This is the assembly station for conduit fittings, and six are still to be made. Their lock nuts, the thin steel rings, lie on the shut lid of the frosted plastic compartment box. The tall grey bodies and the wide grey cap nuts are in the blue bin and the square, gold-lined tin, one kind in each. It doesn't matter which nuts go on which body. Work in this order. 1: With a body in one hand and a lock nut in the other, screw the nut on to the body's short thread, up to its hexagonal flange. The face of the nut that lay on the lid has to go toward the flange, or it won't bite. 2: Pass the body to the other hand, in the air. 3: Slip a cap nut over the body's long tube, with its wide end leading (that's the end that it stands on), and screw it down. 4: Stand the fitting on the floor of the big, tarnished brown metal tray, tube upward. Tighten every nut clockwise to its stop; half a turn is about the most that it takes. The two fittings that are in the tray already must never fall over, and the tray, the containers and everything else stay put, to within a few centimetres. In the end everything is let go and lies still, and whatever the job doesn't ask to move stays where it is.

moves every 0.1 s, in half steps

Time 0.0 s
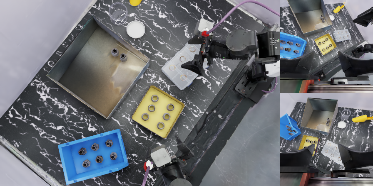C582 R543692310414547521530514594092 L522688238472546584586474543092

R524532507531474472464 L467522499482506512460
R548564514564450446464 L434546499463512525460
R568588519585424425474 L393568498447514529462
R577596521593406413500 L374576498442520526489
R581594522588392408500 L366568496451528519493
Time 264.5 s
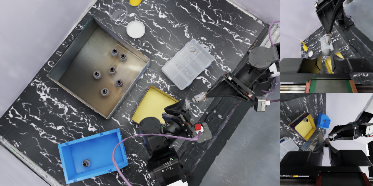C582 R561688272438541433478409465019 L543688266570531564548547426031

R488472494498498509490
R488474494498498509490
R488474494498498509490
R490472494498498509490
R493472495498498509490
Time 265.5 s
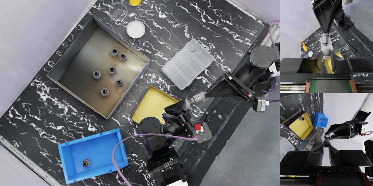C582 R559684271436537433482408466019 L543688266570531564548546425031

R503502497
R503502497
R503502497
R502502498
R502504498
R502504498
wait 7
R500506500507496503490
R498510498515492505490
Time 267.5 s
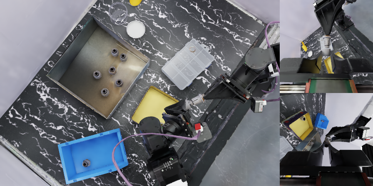C582 R558686270439541432485410460019 L543688266570531564548546425031

R485496499
R488494501
R488492503
R490488502
R493488504
R493490504
R493490504
R493490504
R493490504
R493490504
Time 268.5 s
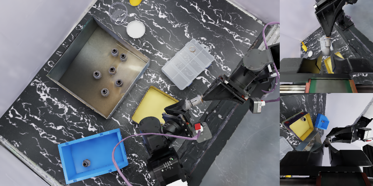C582 R557687269440541432484410460019 L543688266570531564548546425031

R493490504
R495490503
R495490503
R497490503
R497490503
R496490501
R496492501
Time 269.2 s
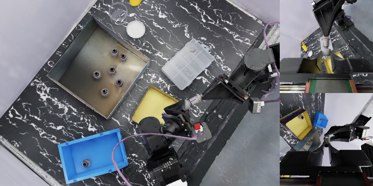C582 R556685270437539433486410460019 L543688266570531564548546425031

R502506500
R504514499
R506514499
R506514499
R506514499
R504514499
R505514497
R505514497
R505514497
R504520499
R504528501
R504524501
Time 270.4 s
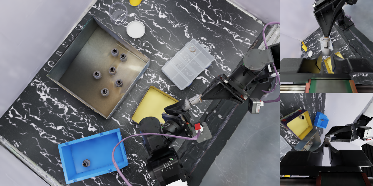C582 R556687270438541433485410459019 L543688266570531564548546425031

R504514499
R502506498
R502508498
R502506498
R502506498
R502506498
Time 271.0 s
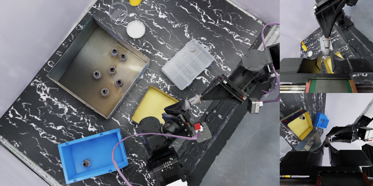C582 R556687269438541433485410459019 L543688266570531564548546425031

R502506498
R502506500
R502506500
R502504500
R502506500
R502506500
R502504500
R502504500
R502504500
R502504500
R504504499
R502504500
R502504500
R502504502
R502504502
R502504502
R502504500
R502504500
R502504500
R502504500
R498498500
R496492501
R496492501
R500488500
R500488500
R500488500
R500488500
R500488500
